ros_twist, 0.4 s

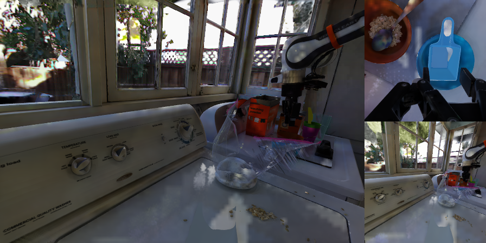R 679 -146 140, -12 -7 -99, -68 73 3, 48. Camera 347 679 313, 78 -57 -26, -57 -82 7

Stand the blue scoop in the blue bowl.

twist: {linear: {x: -0.074, y: -0.023, z: 0.083}, angular: {x: 0.00, y: 0.01, z: 0.00}}
gripper: {position: 0.088}
